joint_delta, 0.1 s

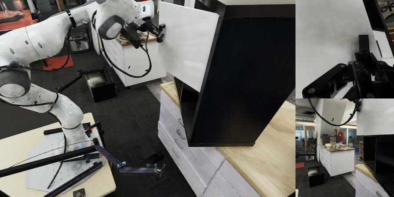R joints 21 -36 -25 -115 6 137 -11, 536 -71 583, 80 22 -55, -13 97 20, 18. Camera 102 -763 843, 36 68 -64, 89 -46 2

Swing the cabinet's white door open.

R560400420497537380354482
